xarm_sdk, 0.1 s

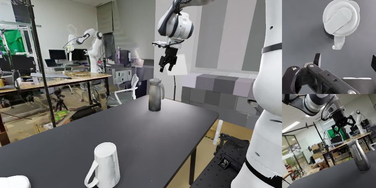R 597 -306 303, 28 1 -96, 2 -100 0, 88. Camera 20 426 430, 71 -63 -30, -66 -75 0
arm.set_servo_cartesian([596.6, -306.1, 303.1, -179.8, -16.1, 1.4])
arm.set_gripper_position(850)

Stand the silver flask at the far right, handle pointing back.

finish()
